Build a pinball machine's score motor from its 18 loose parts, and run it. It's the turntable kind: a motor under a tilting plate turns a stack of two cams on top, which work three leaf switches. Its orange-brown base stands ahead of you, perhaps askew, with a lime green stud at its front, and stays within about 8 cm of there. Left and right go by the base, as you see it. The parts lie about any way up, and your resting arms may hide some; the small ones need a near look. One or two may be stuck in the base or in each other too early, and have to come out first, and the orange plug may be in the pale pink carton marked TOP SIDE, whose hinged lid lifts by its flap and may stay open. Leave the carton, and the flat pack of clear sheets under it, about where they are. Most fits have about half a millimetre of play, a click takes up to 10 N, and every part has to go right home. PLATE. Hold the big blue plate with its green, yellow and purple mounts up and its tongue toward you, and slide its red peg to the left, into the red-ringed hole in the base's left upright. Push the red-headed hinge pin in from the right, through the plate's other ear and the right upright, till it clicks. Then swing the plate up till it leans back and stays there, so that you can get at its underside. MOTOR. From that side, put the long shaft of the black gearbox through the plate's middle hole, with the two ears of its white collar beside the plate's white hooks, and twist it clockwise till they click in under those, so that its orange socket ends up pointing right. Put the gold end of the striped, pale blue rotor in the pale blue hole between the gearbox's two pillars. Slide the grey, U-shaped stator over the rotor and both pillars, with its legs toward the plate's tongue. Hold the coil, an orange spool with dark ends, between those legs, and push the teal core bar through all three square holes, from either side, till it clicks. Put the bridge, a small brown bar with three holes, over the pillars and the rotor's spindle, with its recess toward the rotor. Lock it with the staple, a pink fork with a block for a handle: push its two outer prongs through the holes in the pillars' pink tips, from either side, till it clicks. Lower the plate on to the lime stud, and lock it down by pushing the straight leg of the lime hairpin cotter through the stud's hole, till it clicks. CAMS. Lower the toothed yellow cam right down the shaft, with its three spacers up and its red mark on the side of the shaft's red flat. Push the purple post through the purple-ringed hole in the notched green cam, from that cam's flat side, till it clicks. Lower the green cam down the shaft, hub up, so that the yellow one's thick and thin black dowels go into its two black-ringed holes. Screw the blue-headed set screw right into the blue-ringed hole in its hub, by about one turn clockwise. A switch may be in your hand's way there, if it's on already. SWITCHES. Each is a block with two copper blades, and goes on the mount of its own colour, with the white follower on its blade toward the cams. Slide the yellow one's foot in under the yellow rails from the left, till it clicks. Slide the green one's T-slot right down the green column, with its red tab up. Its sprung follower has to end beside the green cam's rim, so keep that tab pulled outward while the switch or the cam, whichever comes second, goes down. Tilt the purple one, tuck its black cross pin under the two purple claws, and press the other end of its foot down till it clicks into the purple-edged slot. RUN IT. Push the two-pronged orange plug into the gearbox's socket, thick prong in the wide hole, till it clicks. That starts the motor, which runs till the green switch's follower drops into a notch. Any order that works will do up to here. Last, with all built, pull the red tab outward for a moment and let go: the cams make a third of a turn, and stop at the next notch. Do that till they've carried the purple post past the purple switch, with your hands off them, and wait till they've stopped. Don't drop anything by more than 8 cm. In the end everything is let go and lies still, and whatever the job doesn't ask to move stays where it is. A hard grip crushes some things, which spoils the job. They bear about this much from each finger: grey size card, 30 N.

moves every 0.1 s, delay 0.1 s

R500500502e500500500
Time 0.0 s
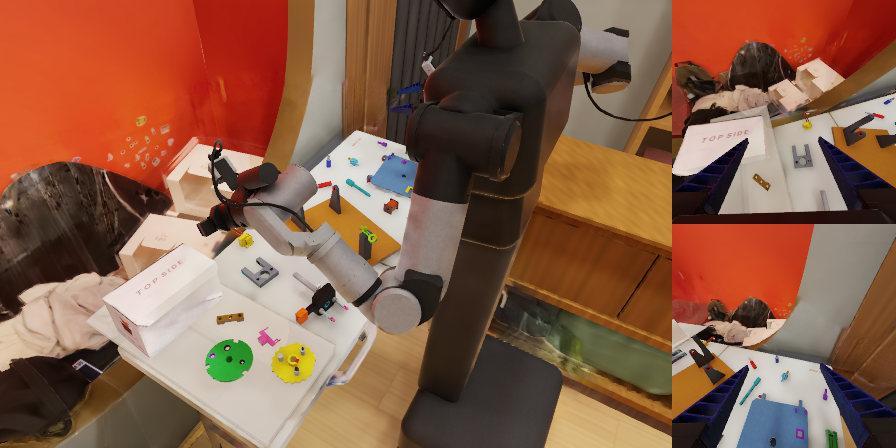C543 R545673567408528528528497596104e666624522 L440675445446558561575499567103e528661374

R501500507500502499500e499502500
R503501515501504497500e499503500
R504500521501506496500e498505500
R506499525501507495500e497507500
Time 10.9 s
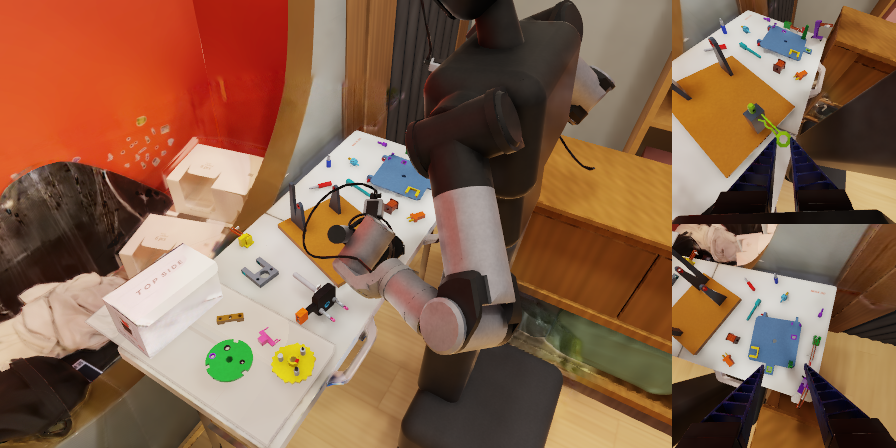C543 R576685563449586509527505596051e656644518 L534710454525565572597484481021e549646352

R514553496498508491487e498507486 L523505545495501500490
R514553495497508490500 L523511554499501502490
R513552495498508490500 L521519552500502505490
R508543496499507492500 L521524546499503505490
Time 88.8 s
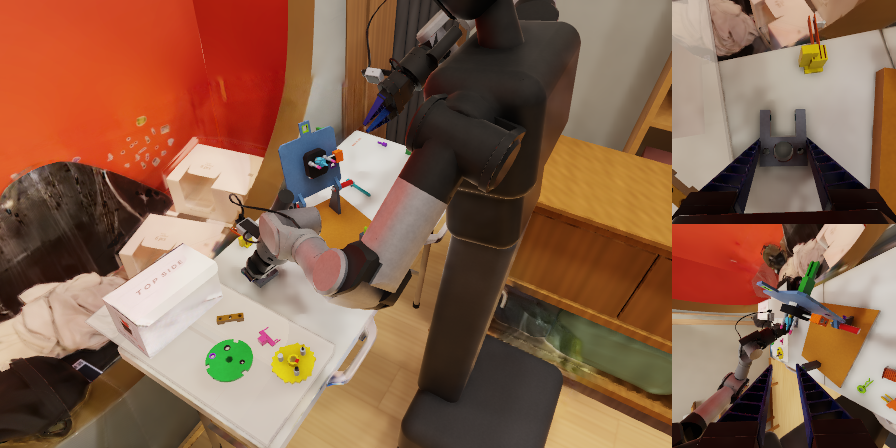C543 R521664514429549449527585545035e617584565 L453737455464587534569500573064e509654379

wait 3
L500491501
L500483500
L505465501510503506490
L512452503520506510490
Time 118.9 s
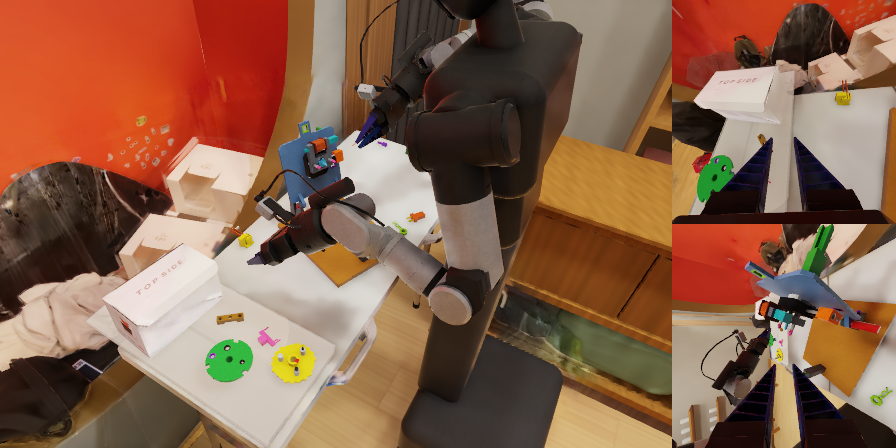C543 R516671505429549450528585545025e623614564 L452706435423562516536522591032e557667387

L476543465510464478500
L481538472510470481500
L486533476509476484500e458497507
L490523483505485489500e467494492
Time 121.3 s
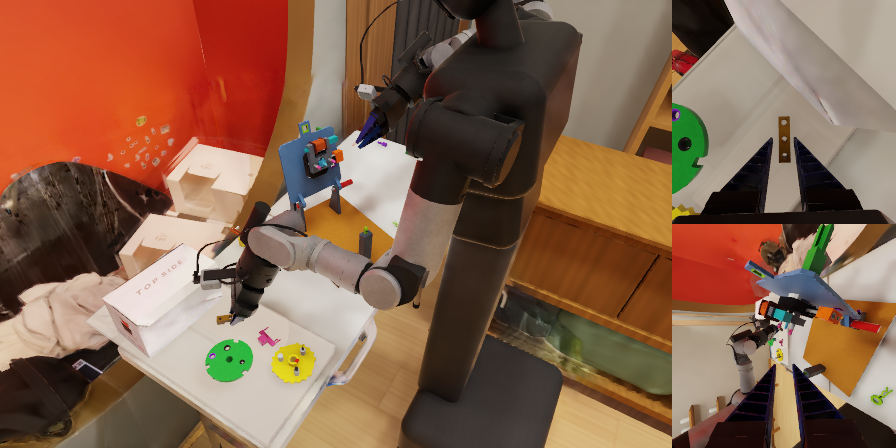C543 R516671505429549450528585545025e623614564 L439736417452587491483501599032e528667392

L498500501501500501467
L499500501501500501467e498498494
L500500500500500500482e498498495
L500500500499501500485
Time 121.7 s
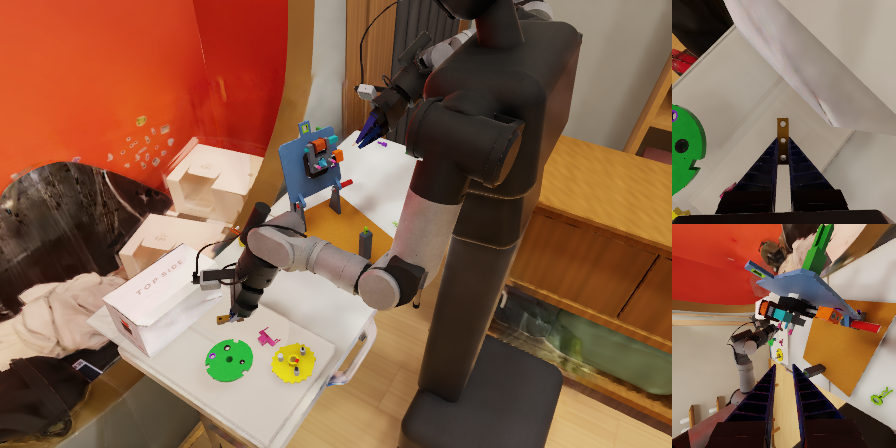C543 R516671505429549450528585545025e623614564 L438736418451587492483500599016e527667391

L500500501500500500485
L500500501501500500485
hold
hold
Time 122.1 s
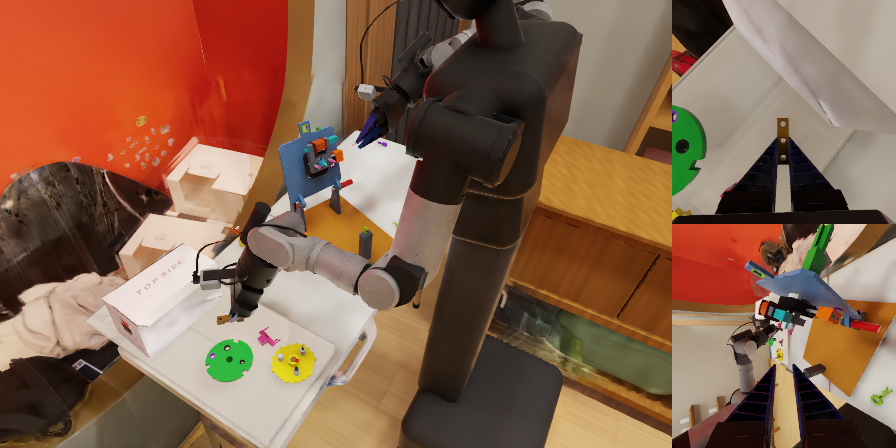C543 R516671505429549450528585545025e623614564 L438736418451587492483500599016e527667391

hold
hold
L500491500
L500482501499501501490
L509468515495512510490
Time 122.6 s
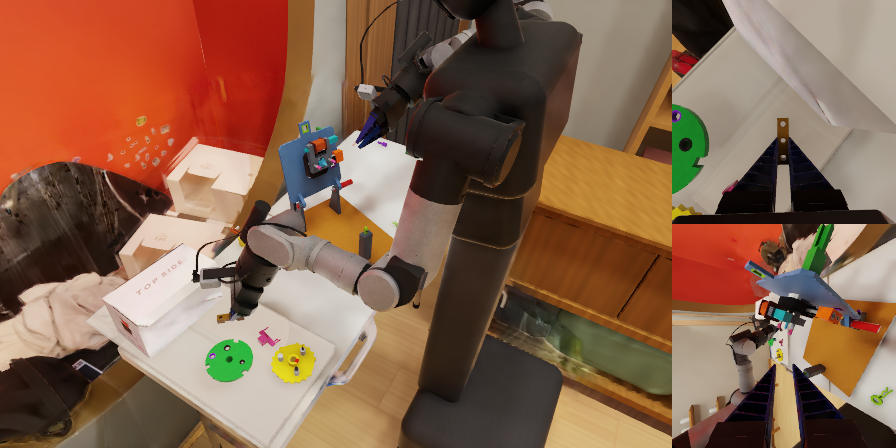C543 R516671505429549450528585545025e623614564 L438733418451587492484500599016e528666390

L520459529492522518490
L527461538492525520490
L524462537491523520490e527496477
L525461540491524521490e522494478
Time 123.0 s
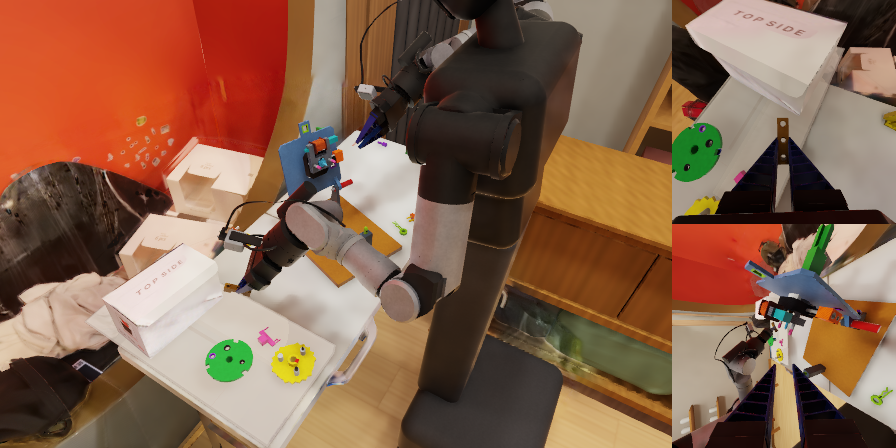C543 R516671505429549450528585545025e623614564 L445717429429571499510511599016e539667383

L525457543491525522490
L528460545491526522490
L528461546492526522490
L531466545492527522490
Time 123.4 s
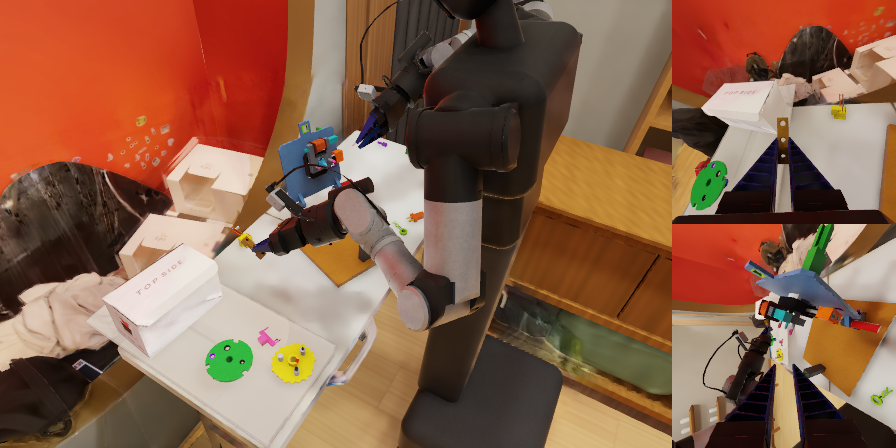C543 R516671505429549450528585545025e623614564 L454699446413545520537532587016e546664375

L533468546491528522490
L539474546490531522490
L542477546489532522490
L546486542487534523490
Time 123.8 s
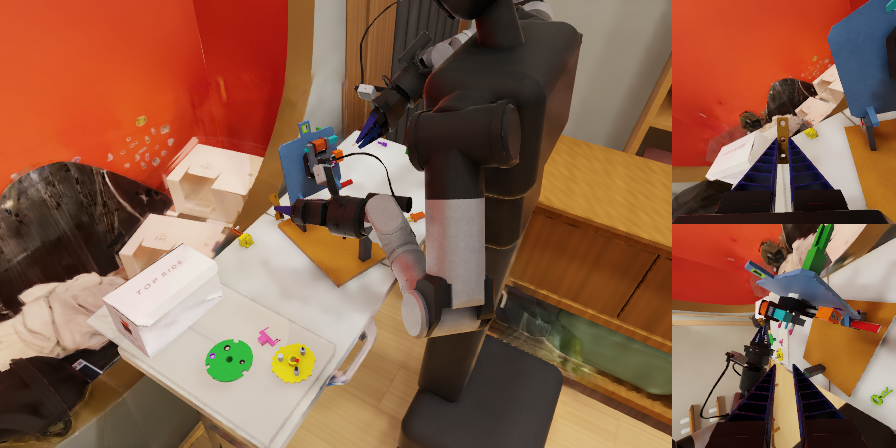C543 R516671505429549450528585545025e623614564 L469686466418520554554558561016e546659367

L548490541486536525490
L544497535484535524490
L539500530484533524490
L532500528484532525490e461485496
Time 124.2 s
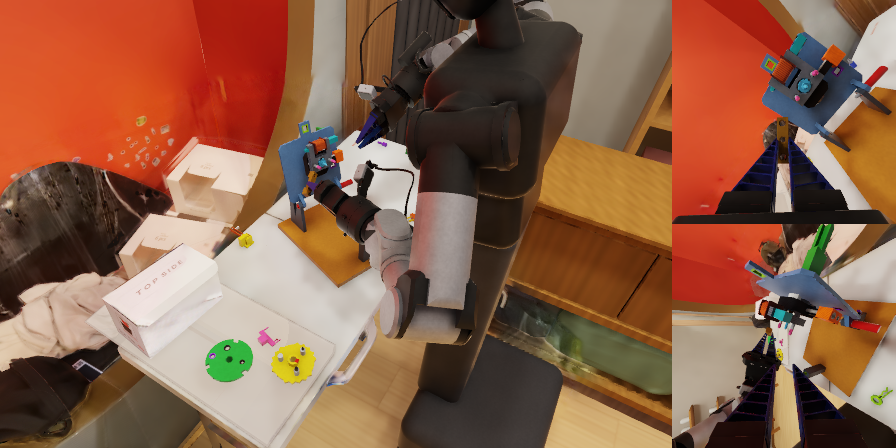C543 R516671505429549450528585545025e623614564 L488682481450511586549586517016e534652360

L528500527484531524490
L518495526489524520490
L513491526493519516490
L505495519496511509490
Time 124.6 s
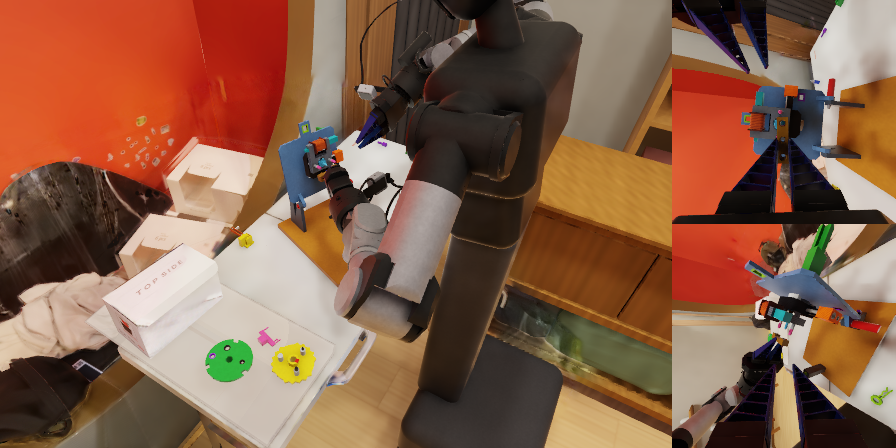C543 R516671505429549450528585545025e623614564 L499682492482519597520597485016e518646361

L498498513499505504490
L498501506
L498499502
hold
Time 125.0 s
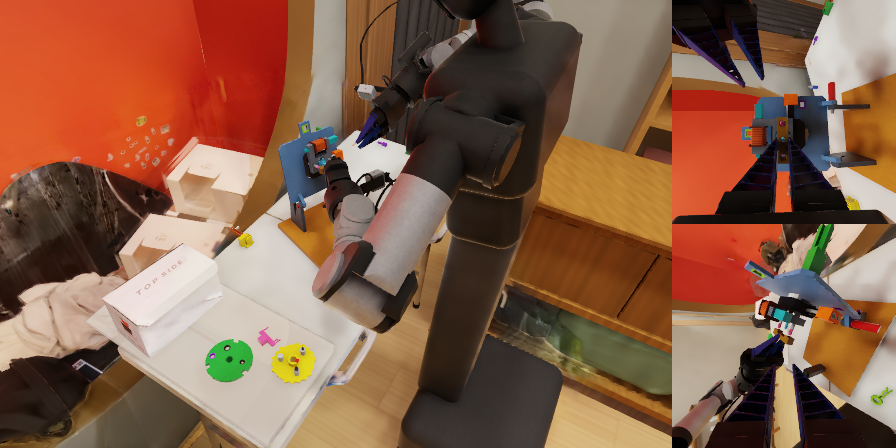C543 R516671505429549450528585545025e623614564 L499682496488520597513597481016e510645365

hold
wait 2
L499500502499499502490
L498500503498499503490
L499500504
